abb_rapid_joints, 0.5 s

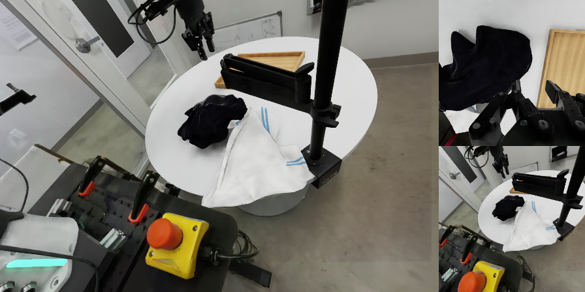R joints -4 37 -3 -105 2 141 90, 639 -74 203, -2 -1 -100, 99 -11 -2, 44. Camera 132 -423 451, 47 47 -74, 37 -87 -32
MoveAbsJ [-4.1,36.8,-2.7,-104.8,1.6,140.9,89.6], vmax, fine, tool0;
g_MoveTo 44.0;

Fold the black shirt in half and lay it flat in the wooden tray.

MoveAbsJ [-3.0,42.6,-3.5,-98.3,3.2,141.0,95.2], vmax, fine, tool0;
